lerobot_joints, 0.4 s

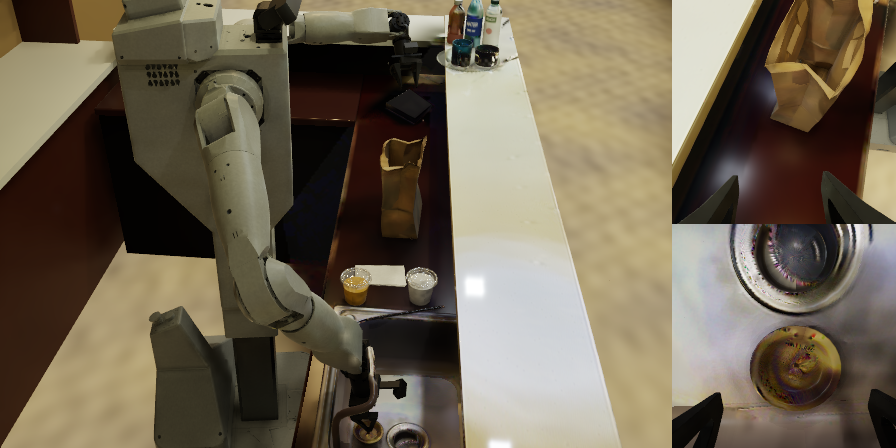R joints -29 -71 90 95 -108 -12 -29, 313 -436 74, 19 -3 -98, -20 -98 -1, 88. L joints 20 78 -19 -81 34 0 88, 524 522 547, 9 -70 -71, -99 -12 0, 50. Torso joints -199. Base. Head -6 57. Camera 154 -1655 1495, 5 82 -56, 100 -6 0
{"right_j1.pos": -29.0, "right_j2.pos": -71.5, "right_j3.pos": 89.8, "right_j4.pos": 95.3, "right_j5.pos": -107.8, "right_j6.pos": -11.6, "right_j7.pos": -29.3, "right_grip.pos": 98, "left_j1.pos": 19.8, "left_j2.pos": 78.5, "left_j3.pos": -19.0, "left_j4.pos": -80.9, "left_j5.pos": 33.7, "left_j6.pos": 0.4, "left_j7.pos": 87.8, "left_grip.pos": 56, "t1.pos": -198.7, "forward.pos": 0.0, "left.pos": 0.0, "turn_left.pos": 0.0, "pan.pos": -6.0, "tilt.pos": 57.5}

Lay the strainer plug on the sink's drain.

{"right_j1.pos": -28.1, "right_j2.pos": -68.9, "right_j3.pos": 90.5, "right_j4.pos": 90.9, "right_j5.pos": -107.1, "right_j6.pos": -10.9, "right_j7.pos": -27.4, "right_grip.pos": 99, "left_j1.pos": 19.8, "left_j2.pos": 78.5, "left_j3.pos": -19.0, "left_j4.pos": -80.9, "left_j5.pos": 33.7, "left_j6.pos": 0.4, "left_j7.pos": 87.8, "left_grip.pos": 55, "t1.pos": -198.7, "forward.pos": 0.0, "left.pos": 0.0, "turn_left.pos": 0.0, "pan.pos": -6.0, "tilt.pos": 57.5}
